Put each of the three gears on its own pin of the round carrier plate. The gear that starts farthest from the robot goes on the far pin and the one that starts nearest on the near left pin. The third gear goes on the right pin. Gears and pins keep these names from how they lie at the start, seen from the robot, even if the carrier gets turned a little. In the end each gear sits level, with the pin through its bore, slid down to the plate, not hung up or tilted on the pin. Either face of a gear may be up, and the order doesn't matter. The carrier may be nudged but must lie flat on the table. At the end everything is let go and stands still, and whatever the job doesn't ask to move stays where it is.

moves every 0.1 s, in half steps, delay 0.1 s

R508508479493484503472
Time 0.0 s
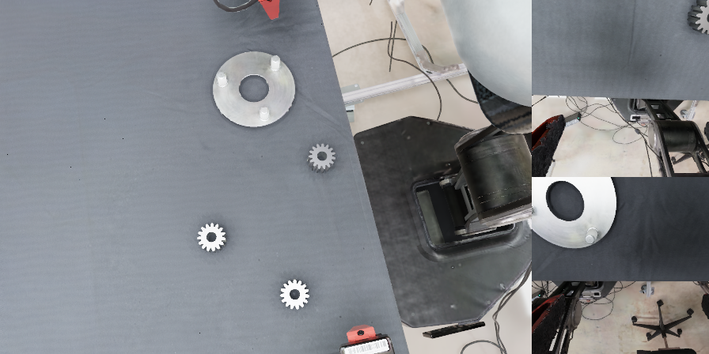C575 R501641359515599503481500598092 L530641231513599510477493597093

R518518461488468508472
R536532421472444509484
R549542394458428506500
R560550381456424506500
R560552379460424508500
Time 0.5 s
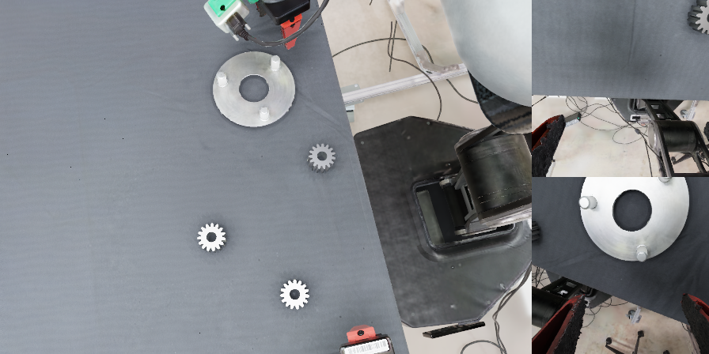C575 R505648343508599486443516581065 L530641231513599510477493597093

R565550378455422510500
R563550378449422510500
R553550396466430520500
R544548413480436531500
R539534428482438529500
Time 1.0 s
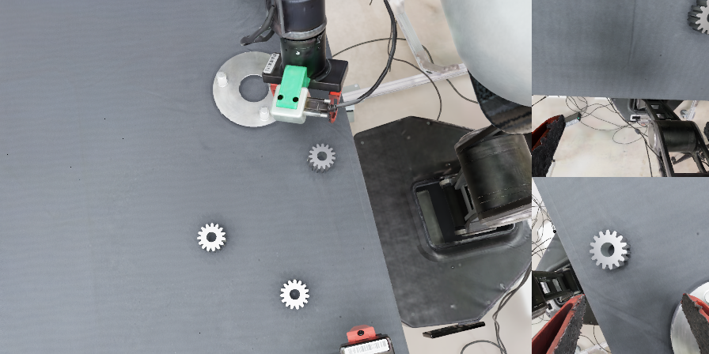C575 R516660316511591459404520518065 L530641231513599510477493597093

R532526449486448522500
R515520474494460519500
R511516488502468519500
R505506493502482511500
R507502495
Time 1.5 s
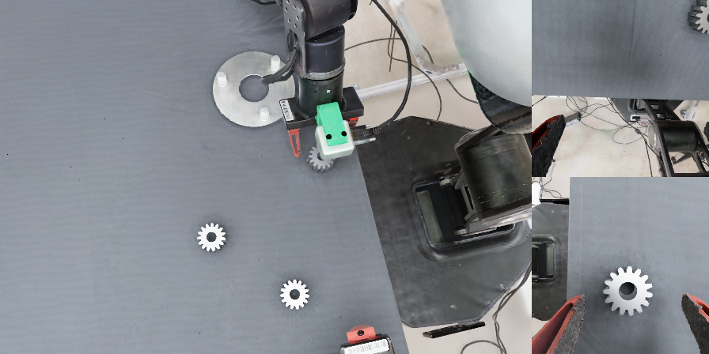C575 R520666307509590457402500478065 L530641231513599510477493597093

hold
hold
hold
R505520497
R505540493500502500500
R505542495
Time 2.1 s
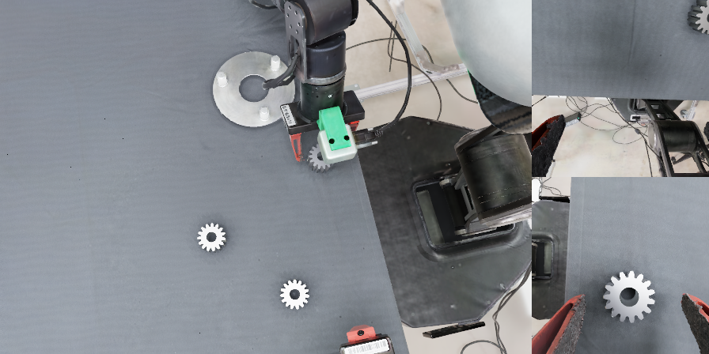C575 R521668306509590457403499477065 L530641231513599510477493597093

R504536499
R502524500
R502516500
R500510500500500500490
R500506500500500500490
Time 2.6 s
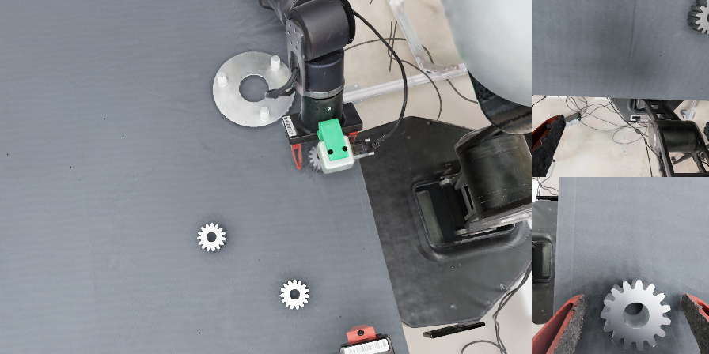C575 R521675305509590457403500478062 L530641231513599510477493597093

R502504502500500498466
R502504502500500500471
R500502502500500500485
R502502502500500500486
R502502502502500500486
R502502502502500500486
hold
R492482509
R485464515
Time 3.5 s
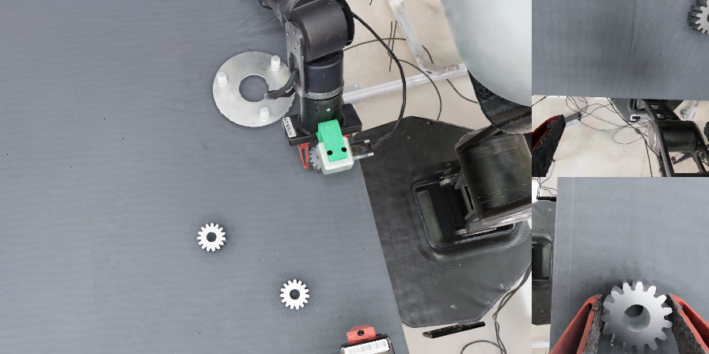C575 R521675305510590457403500478042 L530641231513599510477493597093

R452440537
R424422552
R413434560
R421450560
R437468549
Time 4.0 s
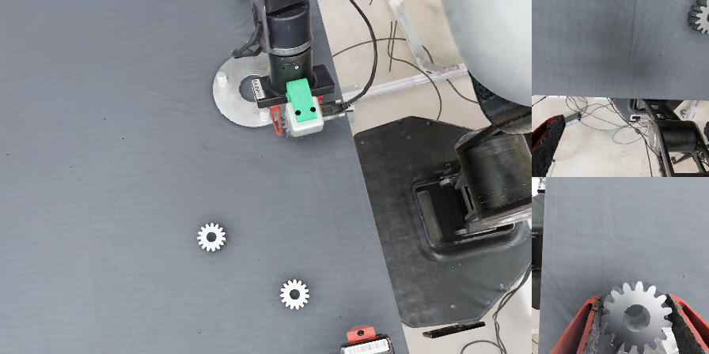C575 R509663316511590458403501477042 L530641231513599510477493597093

R445478540
R458494528
R468502520
R482510509
R492512498
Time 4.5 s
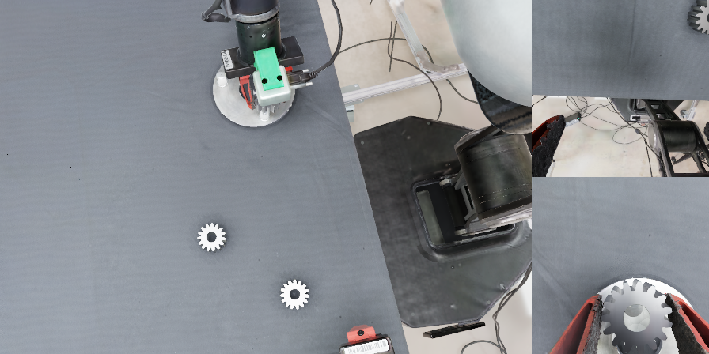C575 R499662324510590458403500478042 L530641231513599510477493597093

R499512494
R504508493
R502504490
R502502488
R500500488
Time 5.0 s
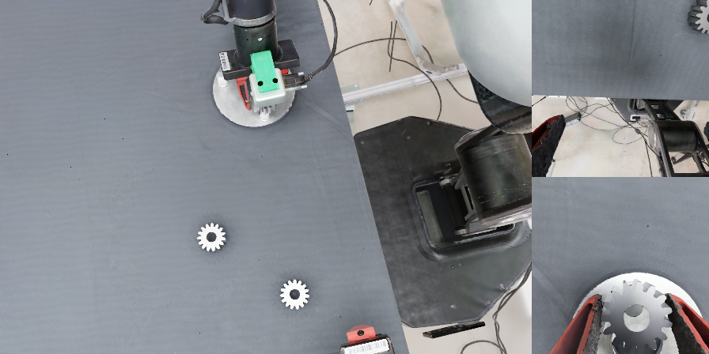C575 R499665325509591459402500479042 L530641231513599510477493597093

R500498490
R500496492
R500496492
R502496492
R502494492
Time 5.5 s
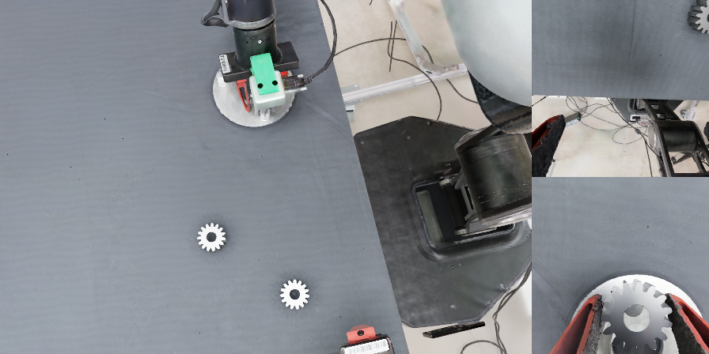C575 R498666325509591459402500479042 L530641231513599510477493597093

R501496494
R499498496
hold
hold
hold
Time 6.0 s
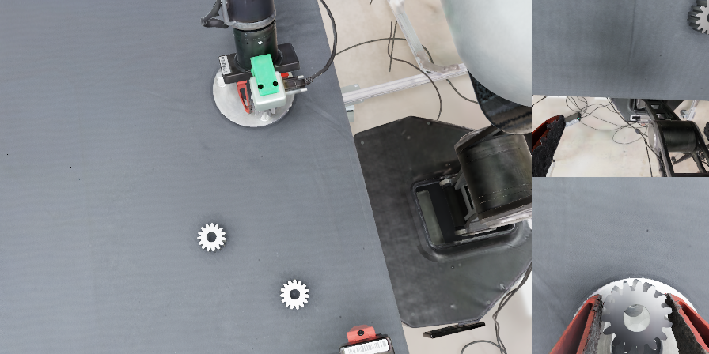C575 R499665324509590458402500478042 L530641231513599510477493597093

hold
R500502498
hold
R500504498
R498506498
R500506498
R500506498
R500508498
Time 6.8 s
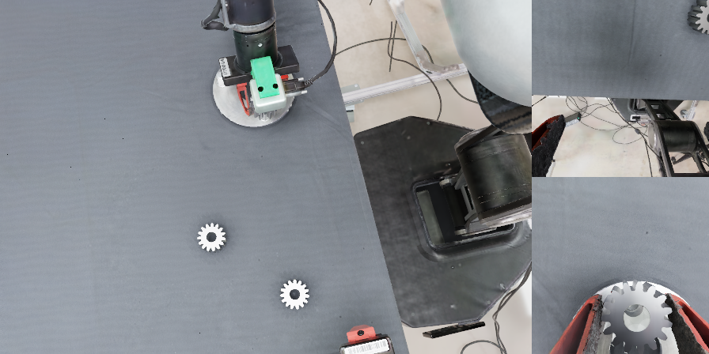C575 R499666324509590458402500478042 L530641231513599510477493597093

R500510498
R502514500
R502516500
R500520502
R498520500
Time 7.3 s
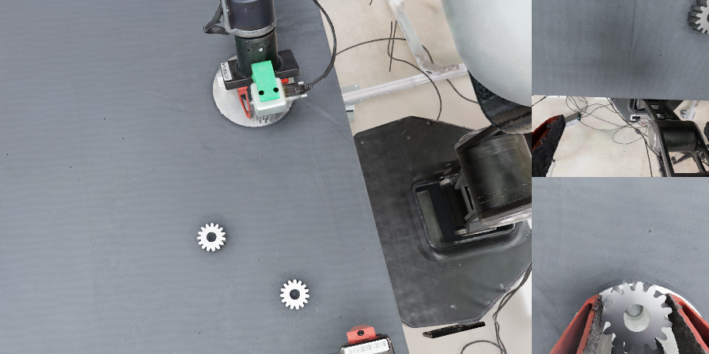C575 R499669323509590458402500478042 L530641231513599510477493597093

R500522500
R500520500
R500514500
R500510500
R500504500500500500524
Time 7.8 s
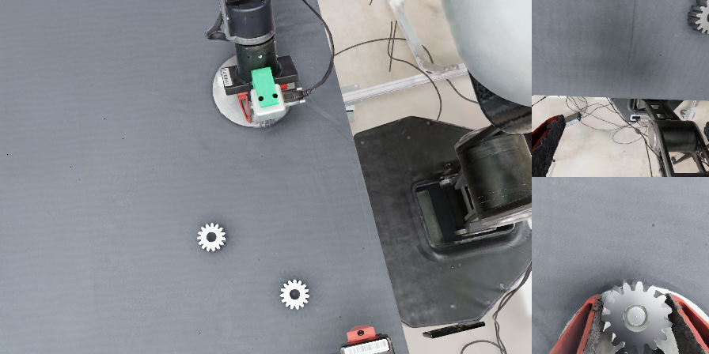C575 R499673323509590458402500478042 L530641231513599510477493597093

R500498500500500500524
R500498502500500500516
hold
R499502504
hold
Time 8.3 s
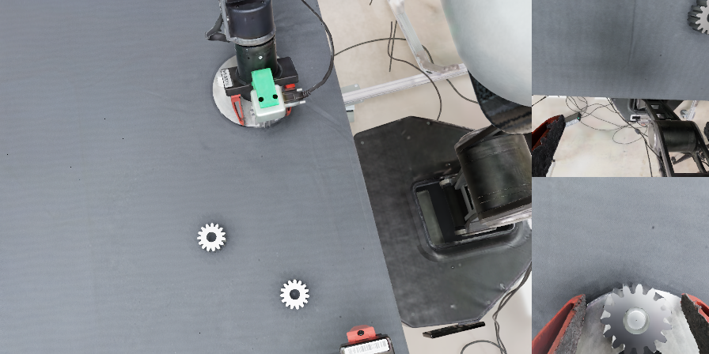C575 R499673323509590457402500478064 L530641231513599510477493597093

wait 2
R497484493502504500500
R493464484502508500500
R476454444504520501500
R464456411506534501500
R461466378504536503500
R456480369504538503500
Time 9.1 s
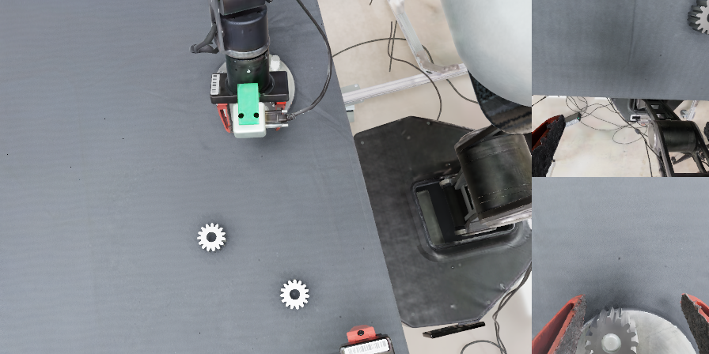C575 R493666313502592461400502501064 L530641231513599510477493597093

R453492364506536503500
R455496365506532503500
R465498379502522500500
R470500394502514500500
R478502426502510500500
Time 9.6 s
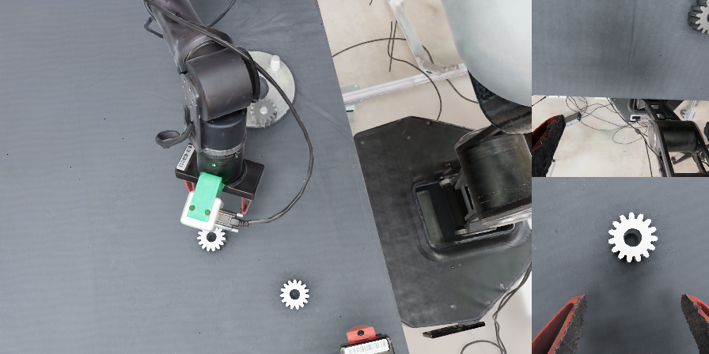C575 R482665283490594466405501530064 L530641231513599510477493597093

R484500448
R492500468
R492500480
R496498489
R497498495
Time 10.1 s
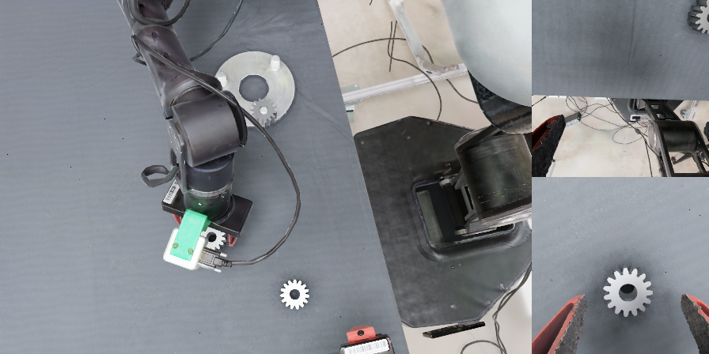C575 R479666275489594468406500534064 L530641231513599510477493597093

R498498498
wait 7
R503520496
R507540493
R511548496
R512544500
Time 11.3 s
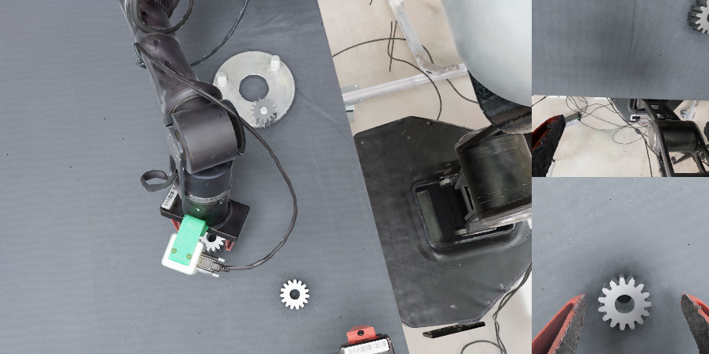C575 R478670273488594468406499534064 L530641231513599510477493597093

R504528501
R502520500
R502512500500500500490
R504510501500500500490
R504508501500500500467
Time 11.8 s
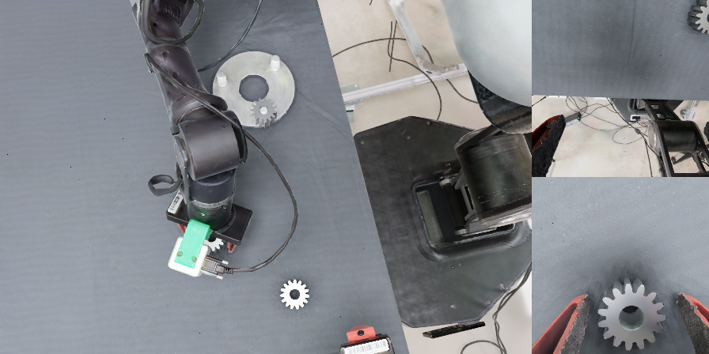C575 R478674273488594468406499534057 L530641231513599510477493597093

R504506501500500500472
R504506501500500500485
R504506503500500500486
R504506503500500500486
R504506503
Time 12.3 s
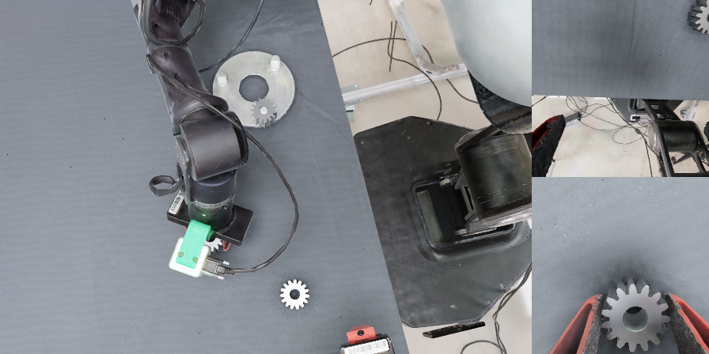C575 R478675273488594468406499533042 L530641231513599510477493597093

R504504503
R504504503
R504504501
R504504501
R504490519
R505474538
R503456580
R492444615
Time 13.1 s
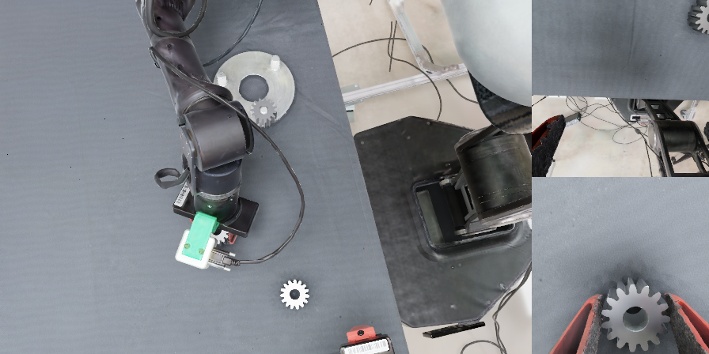C575 R481673277490594467405501533042 L530641231513599510477493597093

R482446641
R485452650
R488458653
R489460651
R489470638
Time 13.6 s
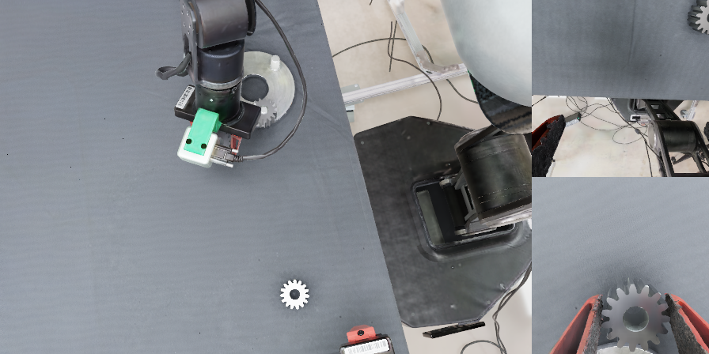C575 R482663310490594467405501532042 L530641231513599510477493597093

R492476625
R493482598
R497488579
R497496558
R499502545
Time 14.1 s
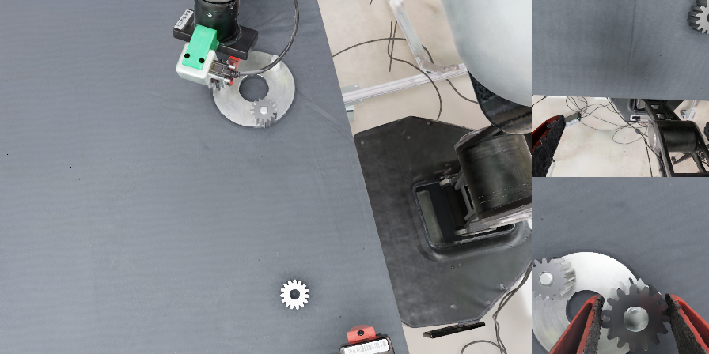C575 R480659335488594468406499533042 L530641231513599510477493597093

R501510525
R500514510
R500512500
R499508496
R499506494
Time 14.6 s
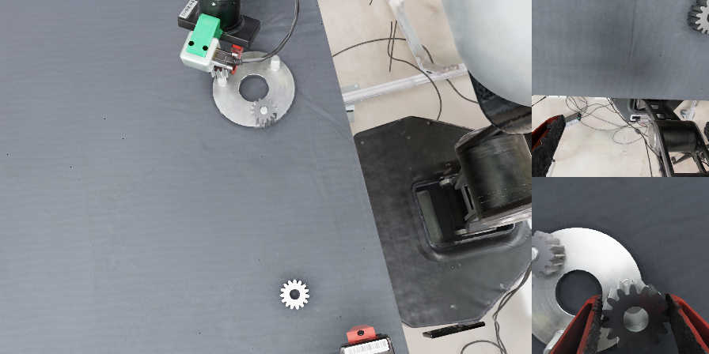C575 R481663340488594469406500534042 L530641231513599510477493597093

R498504491
R497502493
R497500493
R497498493
R497496493
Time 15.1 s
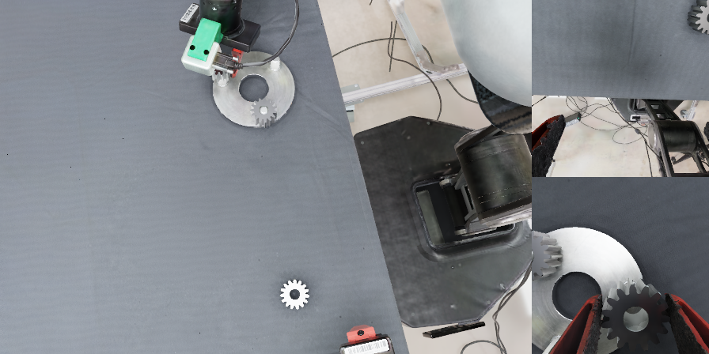C575 R481665339488594469406500534042 L530641231513599510477493597093

R497494495
R497494495
R497494495
R498496498
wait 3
R498502500
R498504500
R500506498
R502510498
R502512498
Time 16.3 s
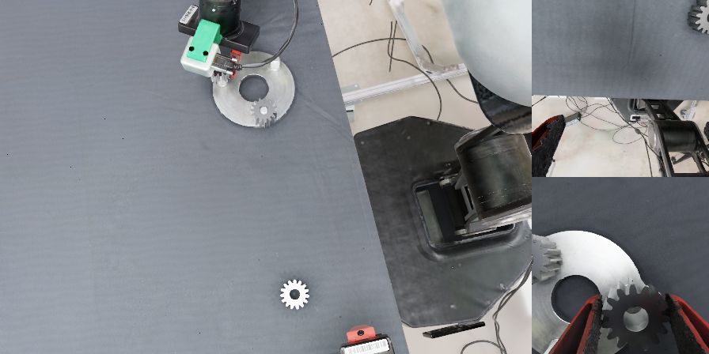C575 R480665339488594468406499534042 L530641231513599510477493597093

R504512501
R502516500
R502520498
R502522498
R502522500
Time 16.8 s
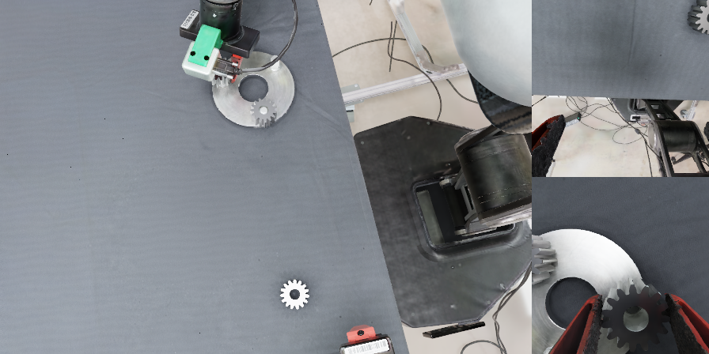C575 R480668339488594468406499534042 L530641231513599510477493597093

R502522500
R502520500
R502516498
R502512498
R502504500500500498524
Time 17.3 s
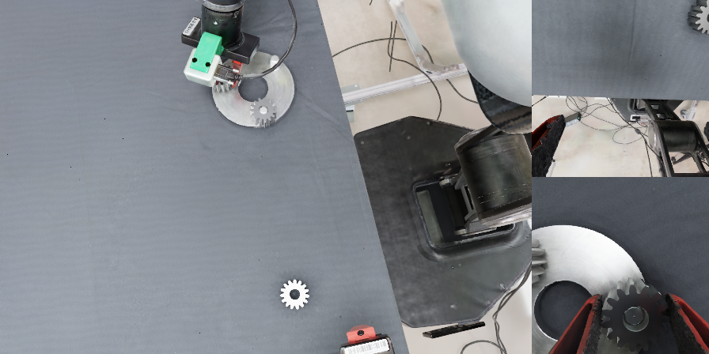C575 R480672339488594468406499534042 L530641231513599510477493597093

R502500500500500498524
R504500501500500500516
hold
R502502502
R504502503
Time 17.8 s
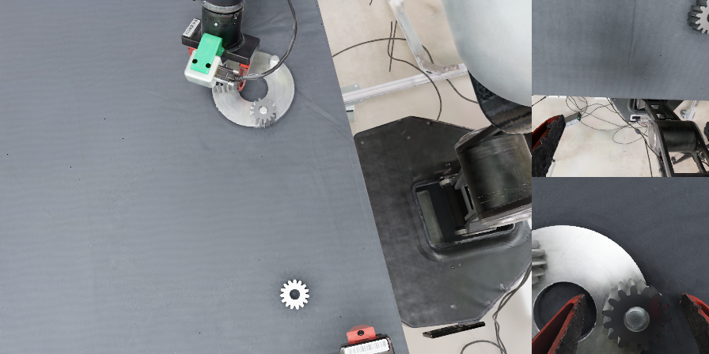C575 R480672339488594468406500534064 L530641231513599510477493597093

R504502503
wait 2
R503480494500496498500
R504460489
R514442452496480501500
R526438420492466498500
R537450387486456497500
R539464373486452497500
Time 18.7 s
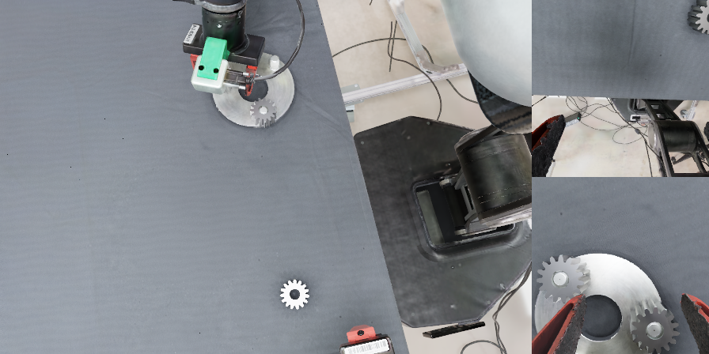C575 R484662328495593463402502518064 L530641231513599510477493597093

R546480368487448495500
R543490366486448497500
R544498368487450495500
R547498365485450495500
R547502365485450495500
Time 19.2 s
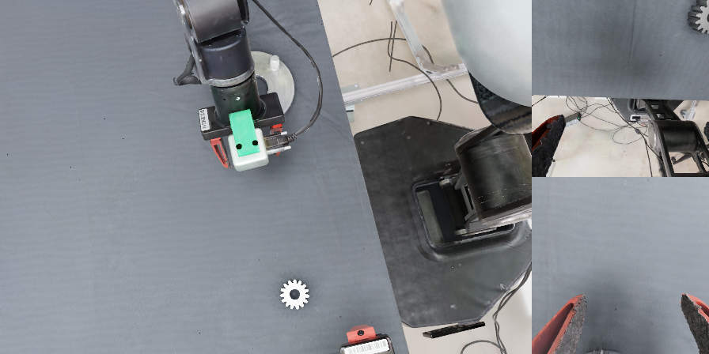C575 R495659298517588456404505473064 L530641231513599510477493597093

R547506367487450495500
R549510367487450493500
R551514367487450493500
R546516383489458494500
R545516397491464494500
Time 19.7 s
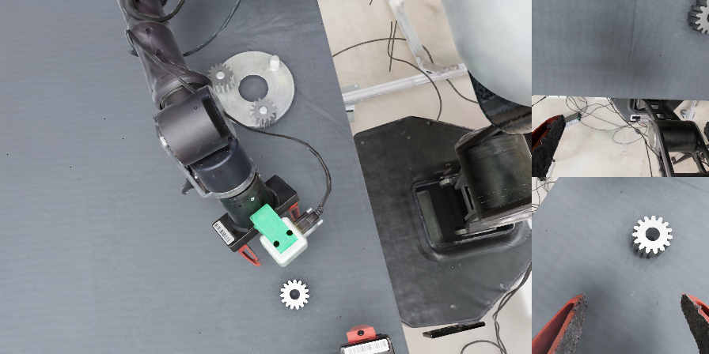C575 R504662267538582458425502434064 L530641231513599510477493597093

R535514425493474495500
R527510448495484495500
R518510469496492497500
R510512482500496498500
R506508491
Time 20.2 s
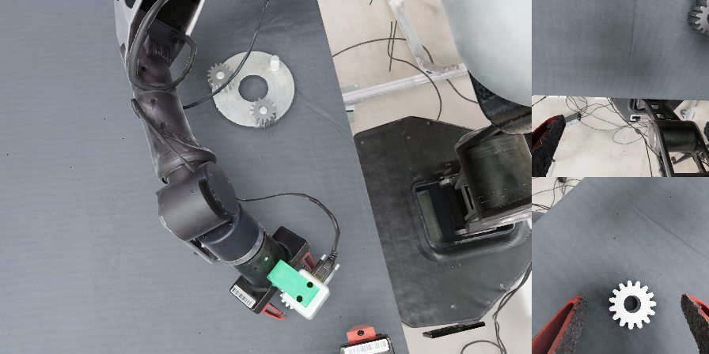C575 R510665253547579462438499421064 L530641231513599510477493597093

R505502497
R504500499
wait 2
R502518502
R502534502
R504540503
